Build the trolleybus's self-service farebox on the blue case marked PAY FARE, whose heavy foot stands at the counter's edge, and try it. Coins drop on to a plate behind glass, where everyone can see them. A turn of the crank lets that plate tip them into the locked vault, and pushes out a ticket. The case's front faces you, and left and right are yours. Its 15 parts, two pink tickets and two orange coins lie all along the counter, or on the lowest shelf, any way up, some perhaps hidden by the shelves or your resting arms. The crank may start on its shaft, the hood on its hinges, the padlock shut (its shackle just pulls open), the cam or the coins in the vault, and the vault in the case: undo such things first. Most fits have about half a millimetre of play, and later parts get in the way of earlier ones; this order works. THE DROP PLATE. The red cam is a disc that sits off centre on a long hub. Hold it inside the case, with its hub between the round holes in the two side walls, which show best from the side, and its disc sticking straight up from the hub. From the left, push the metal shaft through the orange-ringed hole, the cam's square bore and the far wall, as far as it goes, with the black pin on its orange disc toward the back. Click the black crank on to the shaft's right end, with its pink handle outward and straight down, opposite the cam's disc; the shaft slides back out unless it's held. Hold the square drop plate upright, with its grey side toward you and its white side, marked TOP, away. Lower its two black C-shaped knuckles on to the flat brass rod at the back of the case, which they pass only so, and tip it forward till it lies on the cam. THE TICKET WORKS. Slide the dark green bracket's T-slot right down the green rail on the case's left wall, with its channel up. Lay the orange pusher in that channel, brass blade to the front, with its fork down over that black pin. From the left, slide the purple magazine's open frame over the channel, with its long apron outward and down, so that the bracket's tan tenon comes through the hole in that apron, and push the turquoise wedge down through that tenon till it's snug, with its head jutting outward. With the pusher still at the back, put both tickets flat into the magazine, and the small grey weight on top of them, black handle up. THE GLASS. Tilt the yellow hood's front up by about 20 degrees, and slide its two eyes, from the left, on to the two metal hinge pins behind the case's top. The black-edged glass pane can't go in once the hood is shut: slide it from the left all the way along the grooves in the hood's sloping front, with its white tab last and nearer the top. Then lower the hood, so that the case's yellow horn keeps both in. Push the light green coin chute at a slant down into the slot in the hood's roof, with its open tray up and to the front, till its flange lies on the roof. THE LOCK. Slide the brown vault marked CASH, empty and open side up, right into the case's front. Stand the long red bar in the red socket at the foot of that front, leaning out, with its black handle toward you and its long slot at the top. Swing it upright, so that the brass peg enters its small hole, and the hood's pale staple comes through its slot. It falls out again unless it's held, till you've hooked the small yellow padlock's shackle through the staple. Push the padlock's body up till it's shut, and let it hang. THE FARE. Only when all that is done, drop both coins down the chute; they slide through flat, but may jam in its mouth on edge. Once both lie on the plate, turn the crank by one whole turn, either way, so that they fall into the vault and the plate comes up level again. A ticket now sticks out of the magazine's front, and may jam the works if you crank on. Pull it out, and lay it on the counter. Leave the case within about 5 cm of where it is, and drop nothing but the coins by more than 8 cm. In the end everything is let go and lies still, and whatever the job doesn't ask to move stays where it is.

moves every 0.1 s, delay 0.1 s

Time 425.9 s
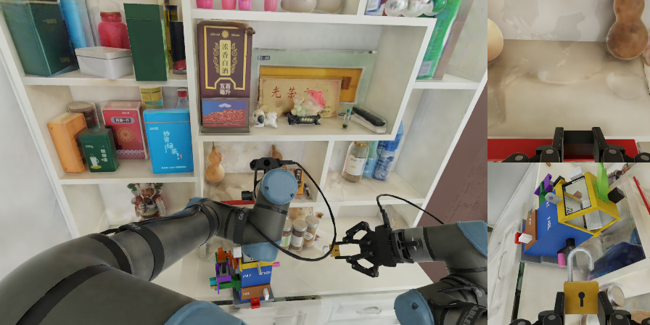C530 R569642377430558542494438578032 L520629417500566575600494506029

L505471397489514488490
L506480403490513488490
L505487420492510491490
L503493447495506494490
L501496476498502497490
